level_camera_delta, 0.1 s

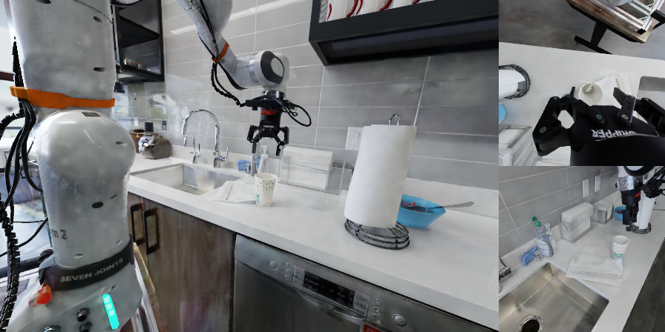R 62 111 685, -9 97 -22, -90 1 43, 88. Camera 313, 1 22 98, 100 -5 0

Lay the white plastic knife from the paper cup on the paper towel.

R502503510498503503500
